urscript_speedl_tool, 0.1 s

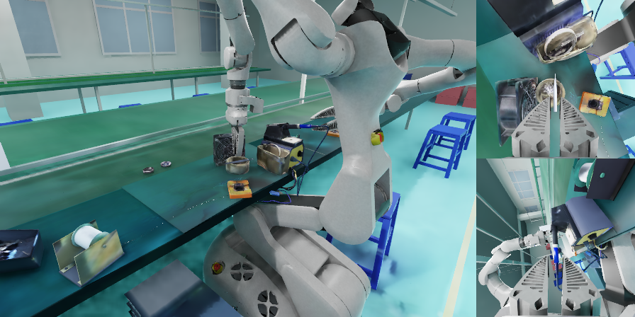R 301 274 960, -94 17 -30, 23 96 -16, 35. L 0 374 914, -1 100 0, 32 0 -95, 23. Camera 462, 0 40 91, 100 -1 0

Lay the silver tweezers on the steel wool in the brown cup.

speedl(in_tool([0.000, 0.000, 0.000, 0.00, 0.00, 0.00]), a=5) # right
rq_move(178) # right
speedl(in_tool([-0.001, 0.003, -0.054, 0.00, 0.00, 0.00]), a=5) # left
rq_move(203) # left
